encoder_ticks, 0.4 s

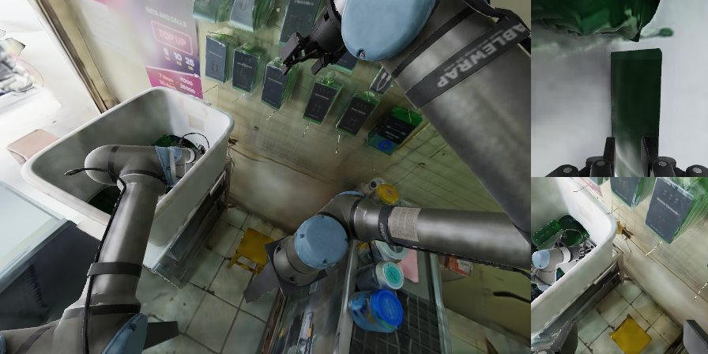R joints -72 -54 -110 -79 84 15, 370 -353 435, 48 3 -88, 2 -100 -2, 88. L joints -105 -182 -56 9 67 293, 774 -154 -294, 50 -53 -69, 48 -50 72, 25. Camera -59 -40 663, 49 -36 -80, -37 -91 19
1232,1435,795,1145,3005,2223,88,848,-21,1407,2145,2811,5378,25

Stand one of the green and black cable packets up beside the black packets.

1232,1435,795,1145,3005,2223,88,851,-34,1422,2166,2801,5373,25
